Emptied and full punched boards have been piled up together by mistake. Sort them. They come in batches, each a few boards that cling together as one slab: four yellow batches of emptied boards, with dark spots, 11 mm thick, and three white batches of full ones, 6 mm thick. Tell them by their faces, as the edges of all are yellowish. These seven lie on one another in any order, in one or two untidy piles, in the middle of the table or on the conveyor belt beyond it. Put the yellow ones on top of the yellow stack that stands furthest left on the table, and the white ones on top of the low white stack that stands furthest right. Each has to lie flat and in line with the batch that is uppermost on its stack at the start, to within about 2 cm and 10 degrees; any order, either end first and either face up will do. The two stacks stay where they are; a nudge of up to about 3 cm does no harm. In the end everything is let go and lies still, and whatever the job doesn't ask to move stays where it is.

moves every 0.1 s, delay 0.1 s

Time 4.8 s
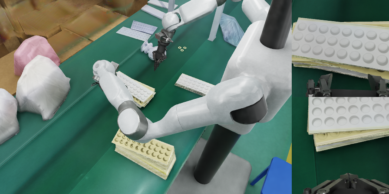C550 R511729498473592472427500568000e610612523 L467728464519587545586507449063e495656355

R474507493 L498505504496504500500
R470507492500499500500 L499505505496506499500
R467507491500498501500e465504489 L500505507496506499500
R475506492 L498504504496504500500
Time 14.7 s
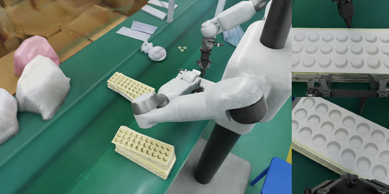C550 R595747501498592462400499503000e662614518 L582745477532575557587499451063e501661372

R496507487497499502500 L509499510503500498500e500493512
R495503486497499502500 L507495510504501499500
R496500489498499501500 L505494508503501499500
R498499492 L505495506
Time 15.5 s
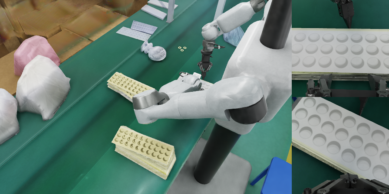C550 R596750501498592460400499502000e661614518 L582747477533574558587500452063e501659374

R504491507 L497490493
R502485506 L498485495
R499482503 L500482498
R498482500 L500482499e493484504
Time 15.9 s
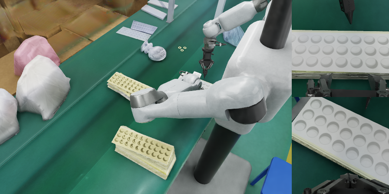C550 R598745503499592460400500502000e665615516 L581741475533574558588499452063e498655374

R498489500 L500489500e495487505
R497496500 L500495500
L502500498
hold
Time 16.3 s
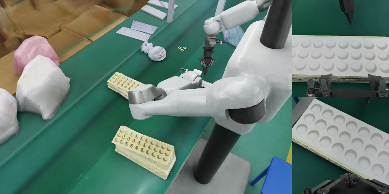C550 R597743503498592460400499503000e667615515 L581739475533574558587500451063e497652374

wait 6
R495499499 L494500499
R489498499500501499500 L489499499499501500500
R476496499501503499500 L475497500498500501500
R467496500501504500500 L465495501498500502500e487473498
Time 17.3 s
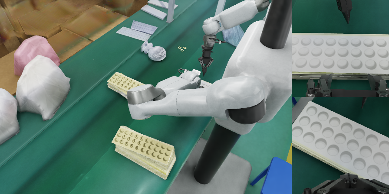C550 R591742502497592461400499507000e663614517 L576739473533576556587499451063e495648373

R473496500 L470496502e489475501
R474497500500502500500 L470495502499500502500
R468497500500504499500 L467496499497500502500
R462496500501503500500 L458495501498499502500
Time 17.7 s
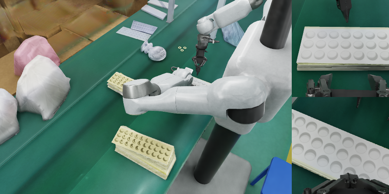C550 R581740502495592460401499512000e655612520 L565738473532578554587499450063e491641372

R462496500501503500500 L460495501498499502500
R462496499500503500500 L460496500498499502500e492475496
R462496499500503500500 L460494500498500502500e493473498
R462497499501504500500 L458495500498500503500
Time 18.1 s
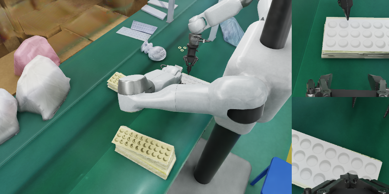C550 R566738501492592461402499518000e643611523 L551736473531580552587499450063e488633370

R462498499501504500500 L458496501498499503500
R462498498500503500500 L460497501498499502500
R461499499500503499500 L459497501498500502500
R461500499501504499500 L458498500498500502500
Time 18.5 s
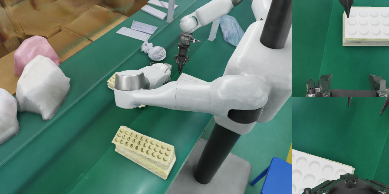C550 R551737501490592461403500525000e631610525 L536735472529583549587499450063e486626368

R461500498501504500500 L458498501498499502500
R461501497500504500500 L459499500498499502500e499485502
R461501498500504500500 L459499501498499502500e499486503
R461501498501504500500 L459499500497500503500
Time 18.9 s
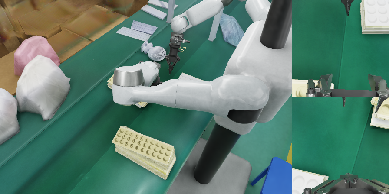C550 R536737500487592462405500532000e619611524 L521735471527585546587499451063e486621368

R461501497501504500500 L459499501498500503500
R461501496500503500500 L459498502498499502500
R461501497500503500500 L459499500498499502500
R461501497500504500500 L459498501498500502500
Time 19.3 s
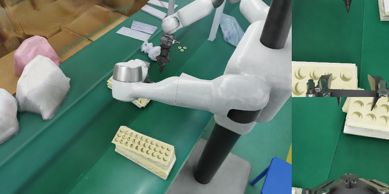C550 R522737500485592464407500538000e607613522 L506735471525587543587499451063e486618369

R461501497500504500500 L459498501498500502500
R461501496500504500500 L459498501498499503500
R461501496500504500500 L459498500498499503500e501505503
R461501496500504500500 L460498501498500502500e502508504
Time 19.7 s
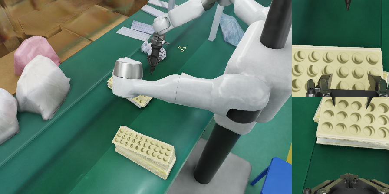C550 R507737499482592465410500544000e596616519 L491735470522589539587500450063e486618371

R464501496501504500500 L463499502498499501500
R476501496 L475499502
R480501496500501500500 L480499501
R481501498500502500500 L482500500499500501500
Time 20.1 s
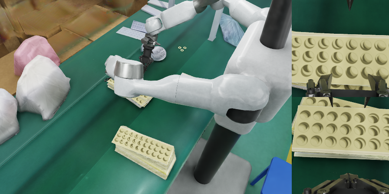C550 R495737499480592466413499549000e587618515 L479735470521590537587500451063e487620374

R481501497500502500500 L481500500
R485501496 L485499501e501507503
R488501497500501500500 L487500500499500501500e501508501
R489501497 L491500501
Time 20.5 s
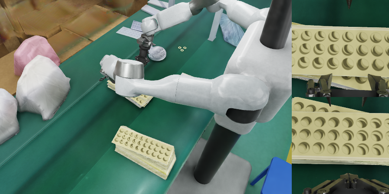C550 R490737498480592467414499550000e583620513 L474735469520591536587500451063e488621375

R493501498 L495499502
R495500498499501500500 L496499502
R495500498 L496499502
R494501498 L495499501
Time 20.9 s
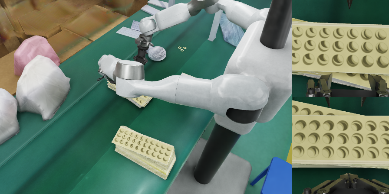C550 R488737498479592467414499552000e581621511 L471735470520591536587500451063e488622375

R494501498 L495499501
R494500497 L495499501
R495500498 L496500501
R497500497 L498500500
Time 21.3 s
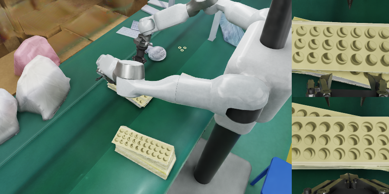C550 R486737498479592467414499552000e580621510 L470735470520591536587500451063e488623375

R498501498 Le500505499
R499501498 Le500505499
R499500498 L501499502
R499500497 L501499501
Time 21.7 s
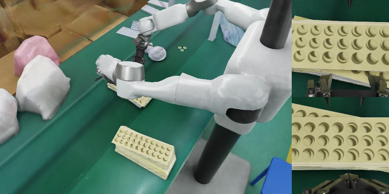C550 R486737498479592467414499552000e579622510 L470735470520591536587500451063e488624375

R499500497
R499500498
hold
hold
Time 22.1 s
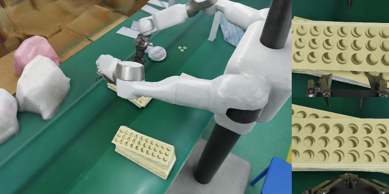C550 R486737498479592466414499551000e579622510 L470735470520591536587500451063e488624375

hold
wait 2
R501503498500502500500 L500504500499501500500
R502506497500504500500 L499507499499503500500
R503513496 L501513501
